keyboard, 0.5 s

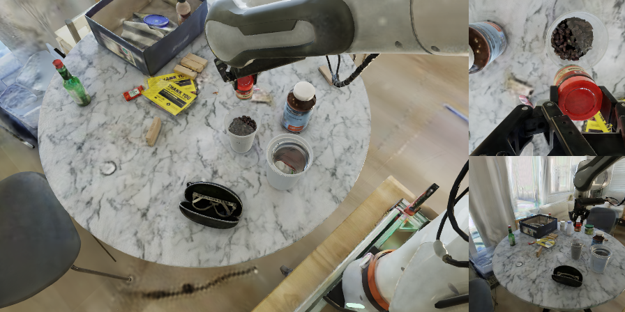R 24 609 507, -1 100 2, -94 0 -34, 45. Camera 844, 0 89 45, 100 0 0

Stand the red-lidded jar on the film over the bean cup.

> a19 f25 s25 e2 x40
